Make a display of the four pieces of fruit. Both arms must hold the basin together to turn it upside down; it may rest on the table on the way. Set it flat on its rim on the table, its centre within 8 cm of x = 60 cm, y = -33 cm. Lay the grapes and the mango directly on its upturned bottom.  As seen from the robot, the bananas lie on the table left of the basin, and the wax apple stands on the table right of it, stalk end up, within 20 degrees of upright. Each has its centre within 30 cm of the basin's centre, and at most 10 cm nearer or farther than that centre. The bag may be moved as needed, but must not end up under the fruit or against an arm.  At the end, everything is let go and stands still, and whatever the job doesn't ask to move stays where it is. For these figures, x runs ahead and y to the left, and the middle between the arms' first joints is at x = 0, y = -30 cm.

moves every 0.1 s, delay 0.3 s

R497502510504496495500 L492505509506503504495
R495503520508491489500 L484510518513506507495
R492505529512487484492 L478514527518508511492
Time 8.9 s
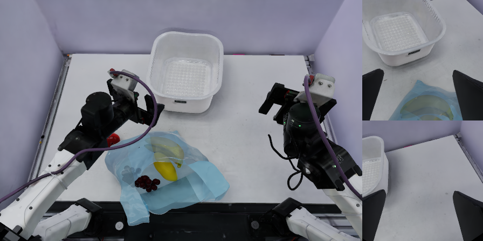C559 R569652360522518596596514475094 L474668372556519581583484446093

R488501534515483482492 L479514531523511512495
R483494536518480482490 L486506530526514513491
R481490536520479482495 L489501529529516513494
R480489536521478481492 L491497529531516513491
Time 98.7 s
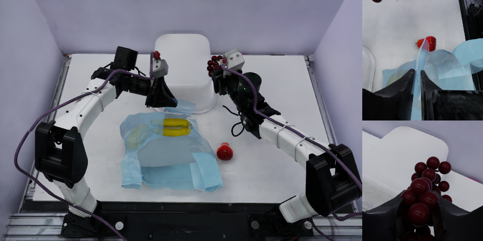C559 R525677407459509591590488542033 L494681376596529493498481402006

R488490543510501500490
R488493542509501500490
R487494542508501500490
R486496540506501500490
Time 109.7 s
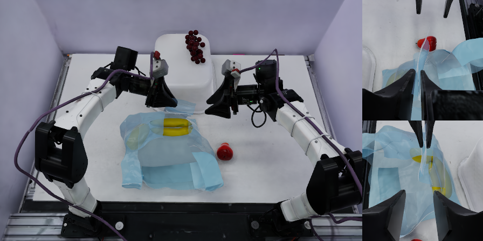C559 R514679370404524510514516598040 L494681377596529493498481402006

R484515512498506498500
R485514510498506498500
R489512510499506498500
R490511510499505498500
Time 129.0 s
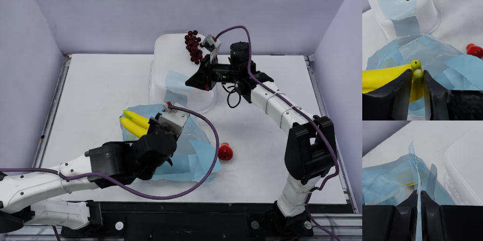C559 R501680396408526531539540583006 L490666347535535587588519457014

L494498497
L495498495
L495497495
L495497496
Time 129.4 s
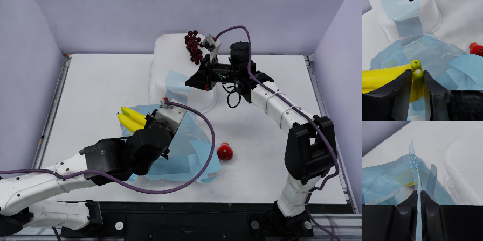C559 R501680396409526531539540583006 L489666348536536586587520455014

L495497496
L495497496
L497499497
L499501498
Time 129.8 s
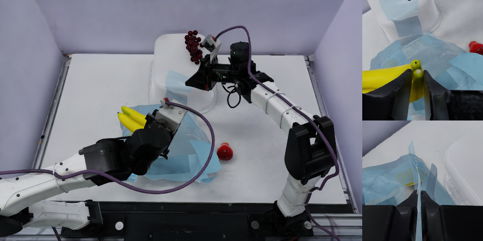C559 R501680396409526531539540583006 L488665348537536586587520454014

L500503500
L501503500
L501502500
L501502500
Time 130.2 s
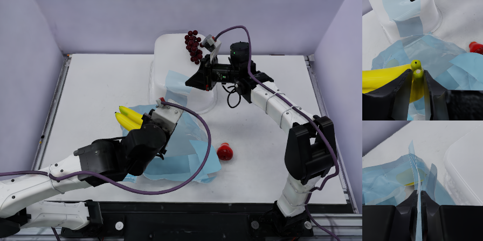C559 R501680396409526531539540583006 L487664347537536586587520454014

L500503500
L500502501
L500502501
L500502501
L500502501
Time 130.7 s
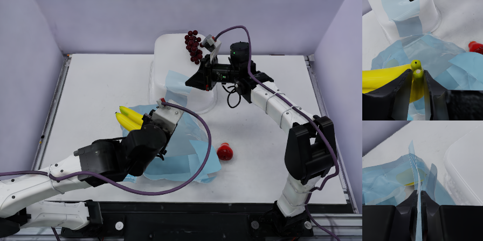C559 R501680396409526531539540583006 L487664347537536586586520454014

L500502501
hold
hold
hold
L490502510
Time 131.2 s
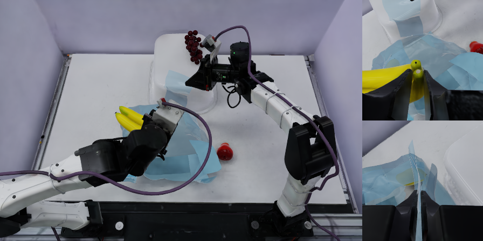C559 R501680396409526531539540583006 L487664347537536586587520454014

L480502521
L472502529
L471495531500503497490
L477490529500506495490
L481490528500509495490
L485493528500510495490
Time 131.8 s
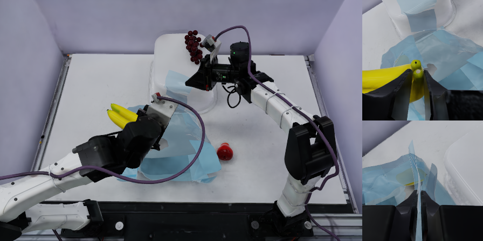C559 R501680396409526531539540583006 L479668354530539587588524459014

L486494528501511496490
L490494529501511495490
L492494531502511495490
L496497535502510496490
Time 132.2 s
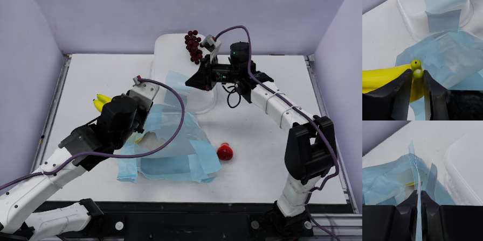C559 R501680396409526531539540583006 L468669365528542586589523460014

L498497537503510496490
L500496539504510496490
L501493541505509495490
L502491543507508495490
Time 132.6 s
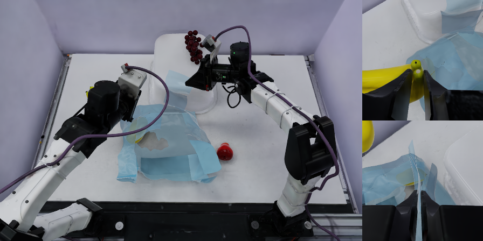C559 R501680396409526531539540583006 L460672375529545585589521459014

L503487545508508495490
L503483547509507494490
L501480549510507494490
L501480550510506495490
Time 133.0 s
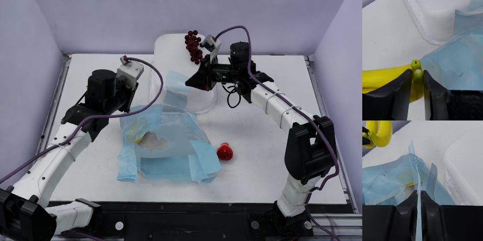C559 R501680396409526531539540583006 L456680386530550581588519456014

L500482549510506495490
L500484549509506496490
L499485548509506496490
L500487547509506496490
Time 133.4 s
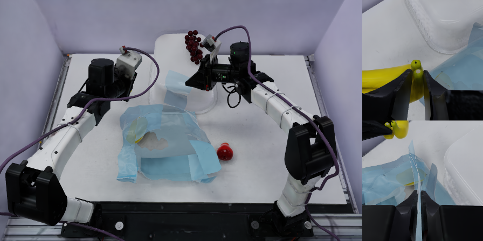C559 R501680396409526531539540583006 L454684399531550581587518455014

L501490545509505496490
L503493543509505496490
L504496542509505496490
L505499540510505496490
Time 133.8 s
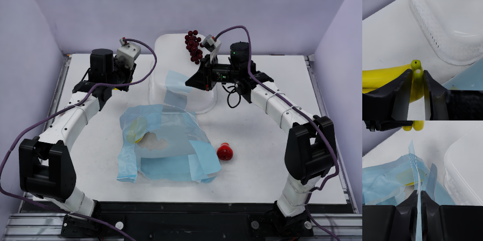C559 R501680396409526531539540583006 L452689412532551580587518454014

L506501539510505496490
L508504538510504496490
L509504538510504496490
L509505538511504496490
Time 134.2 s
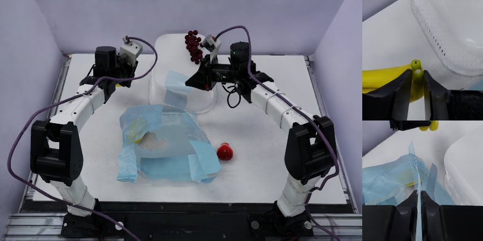C559 R501680396409526531539540583006 L452698421532551579587517454014

L509506537511504496490
L510506537511504496490
L510506538511504496490
L511505534511504496490
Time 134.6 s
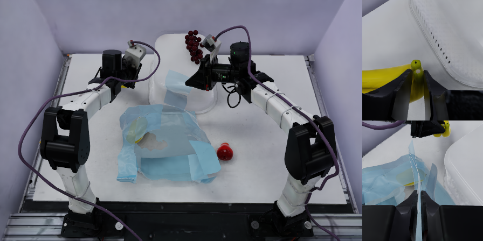C559 R501680396408526531539540583006 L453709429532552579587517453014

L511503530511504496490
L511496524511504496490
L511491521511504496490
L510489519511504496490
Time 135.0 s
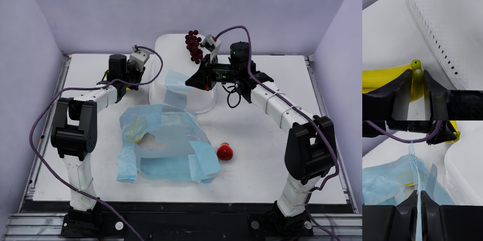C559 R501680396408526531539540583006 L454721436532552579587517453014

L509493516509503496490
L509496513507503496490
L509498510505503496490
L508497507504504497490
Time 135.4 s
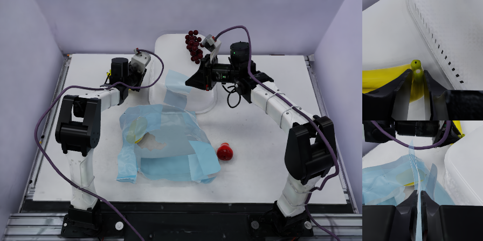C559 R501680396408526531539540583006 L455725439533548581587519454014

L508500505503504497490
L508503504502504497490
L508506504501503497490
L508508502501503497490
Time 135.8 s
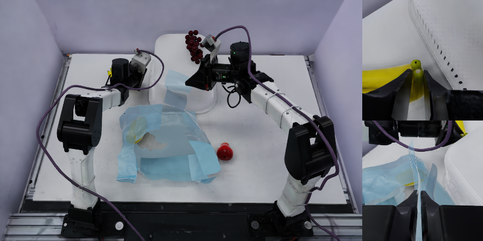C559 R501680396408526531539540583006 L455726441533545583587520455014

L507508501500503497490
L507508500499504497490
L507508499499504497490
L507508498498504497490
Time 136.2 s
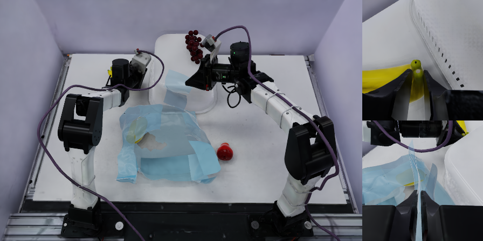C559 R501680396408526531539540583006 L455726442533543584587521455014

L507508498498503497490
L507508498498504497490
L507508498498503497490
L506508497498503498490
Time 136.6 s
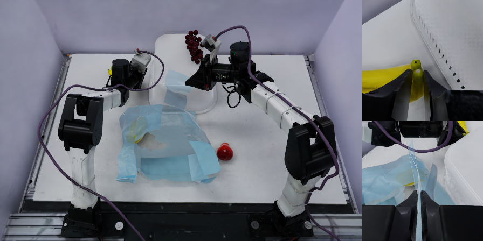C559 R501680396408526531539540583006 L455726442533542584587521455014

L505507497497503498490
L504507496497502498490
L503506496497502498490
L502506496497501499490
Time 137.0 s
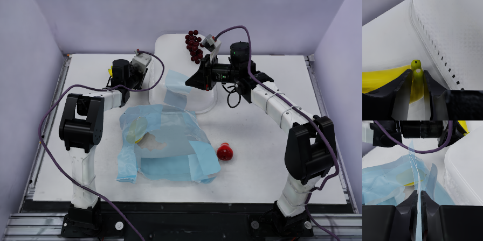C559 R501680396408526531539540583006 L456726443535541584587521454014

L502505496497501499490
L501504497
L501504497
L501504497
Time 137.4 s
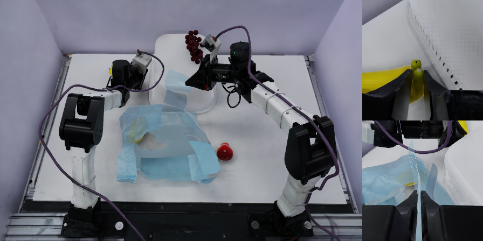C559 R501680396408526531539540583006 L456726443536541584586520453014

L500504497
L500503498
L499503498
L499503498
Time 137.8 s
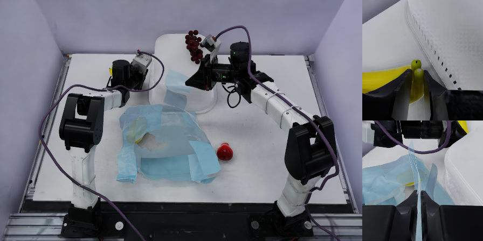C559 R501680396408526531539540583006 L457727443537541583586520452014

L499502499
L499502499
L499502499
L499502499
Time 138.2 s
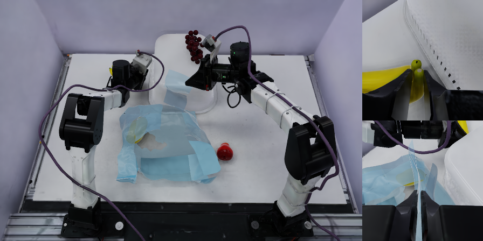C559 R501680396408526531539540583006 L457727442538542583585519452014

hold
L499501499500499500524
L498500499500499500524
L498500499500499501522
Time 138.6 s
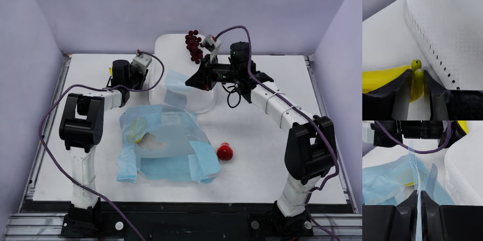C559 R501680396408526531539540583006 L457727442538542583586519452014

L497485507507500502500
L494464503511500502500
L489453493512500502500
L487437483512500503500
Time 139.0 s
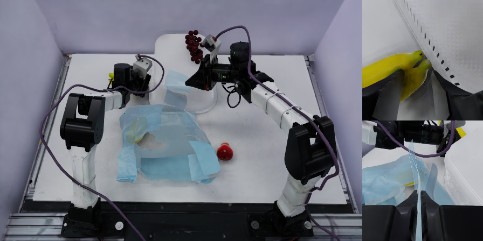C559 R501680396408526531539540583006 L457734438537550578586512451037

L486420478513500503500
L489423491515500503500
L489413491516499504500
L488412487515499505500
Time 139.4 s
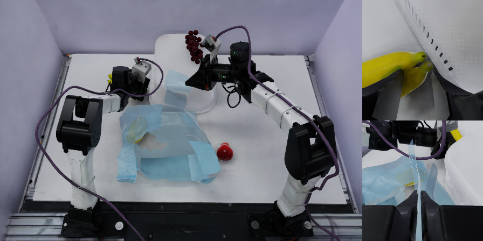C559 R501680396408526531539540583006 L456733431537553576586511450037

L488430488512499506506
L489422482514499506506
L490420478514498507505
L492426470512498508500
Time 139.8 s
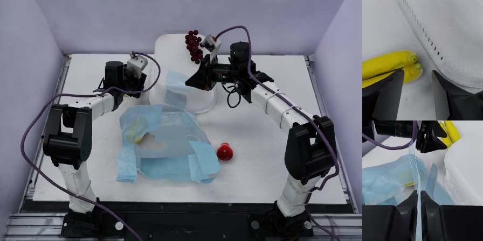C559 R501680396408526531539540583006 L455716425537551578586512451038

L495426467514498509500
L499436466514499510500
L499449466512499510500
L499457467511498511500
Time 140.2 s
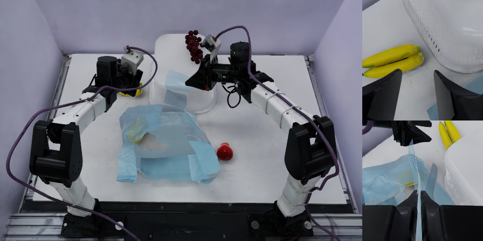C559 R501680396408526531539540583006 L453701416535549579586516452043

L500460467512497511500
L501459465513497511505
L501458464513497510505
L499457465514496509500
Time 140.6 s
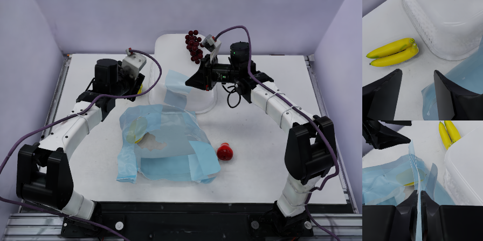C559 R501680396408526531539540583006 L456692404533550580584522451043

L498459466514496509500
L499464466513496509500
L500468467512495509500
L501472467512495509500
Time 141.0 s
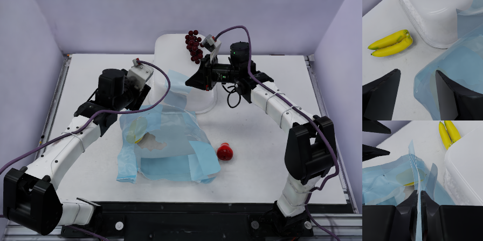C559 R501680396408526531539540583006 L460686390531550581582529451047

L501476467512494509500
L501481467512494509500
L502482468512493508500
L502486470512492508500
